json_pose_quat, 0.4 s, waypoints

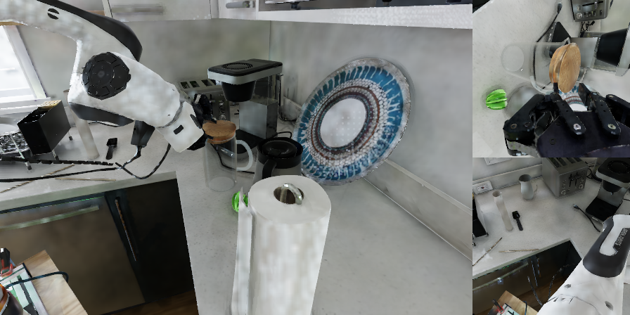R 560 -118 243, 78 24 -58, 56 18 81, 40. Camera 145 -569 514, 65 56 -51, 64 -76 -2
{"arm": {"position": [0.560, -0.118, 0.243], "rotation": [0.272, 0.527, 0.717, 0.366], "gripper": 0.040}}

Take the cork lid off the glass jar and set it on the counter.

{"arm": {"position": [0.563, -0.101, 0.223]}}
